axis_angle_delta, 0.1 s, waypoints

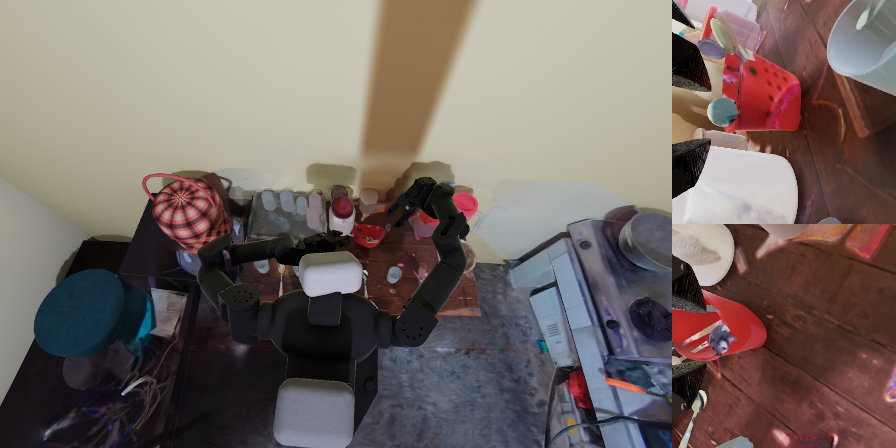R 532 -254 175, -18 34 -92, -85 -52 -2, 42. L 452 -46 156, 56 -57 -60, 57 79 -22, 41. Camera -160 -27 1411, 47 2 -88, 7 -100 2

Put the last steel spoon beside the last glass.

right position: 0.0 0.0 -1.5; rotation: 0.48 0.65 -0.59 0.9; gripper: 4.2
left position: 0.6 -1.0 -1.0; rotation: 0.39 0.57 -0.72 1.4; gripper: 4.2
